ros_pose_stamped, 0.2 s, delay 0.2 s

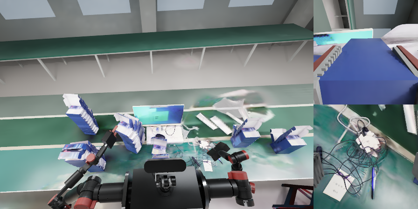R 316 -411 325, 59 -1 -81, 46 -81 35, 70. L 488 377 394, 92 -39 0, 0 -1 100, 38. Camera -94 25 1356, 66 0 -75, -3 -100 -3
right_pose: {position: {x: 0.3156, y: -0.4107, z: 0.3251}, orientation: {x: 0.907, y: 0.287, z: 0.292, w: 0.101}}
right_gripper: {position: 0.0700}
left_pose: {position: {x: 0.4883, y: 0.3771, z: 0.3941}, orientation: {x: 0.590, y: 0.389, z: 0.394, w: 0.587}}
left_gripper: {position: 0.0383}

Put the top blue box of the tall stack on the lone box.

right_pose: {position: {x: 0.3157, y: -0.4107, z: 0.3251}, orientation: {x: 0.907, y: 0.287, z: 0.292, w: 0.100}}
left_pose: {position: {x: 0.4801, y: 0.3824, z: 0.4145}, orientation: {x: 0.589, y: 0.391, z: 0.393, w: 0.588}}
left_gripper: {position: 0.0315}
